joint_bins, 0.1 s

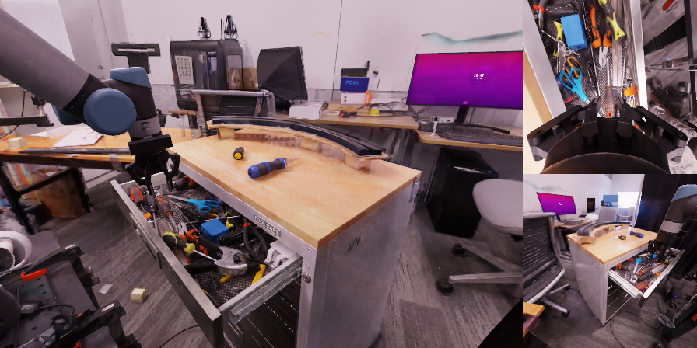R joints -175 -89 135 -139 -91 105, 384 164 -27, 7 -1 -100, -98 18 -7, 35. Camera 201 -495 295, 58 71 -41, 77 -64 -1

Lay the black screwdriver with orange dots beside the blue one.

128 130 129 125 128 127 105
